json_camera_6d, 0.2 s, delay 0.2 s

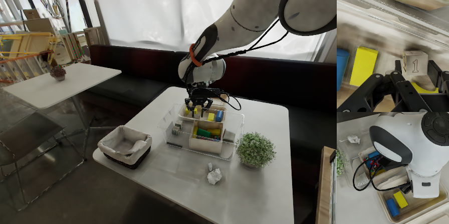R 152 15 860, 2 86 50, -100 0 4, 43. Camera 542, -7 -82 -56
{"arm": {"position": [0.152, 0.015, 0.860], "rotation": [-0.035, 0.505, -0.863, -0.999, -0.003, 0.039], "gripper": 0.043}}

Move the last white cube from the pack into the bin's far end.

{"arm": {"position": [0.151, 0.020, 0.864], "rotation": [-0.028, 0.512, -0.859, -1.000, -0.008, 0.027], "gripper": 0.039}}
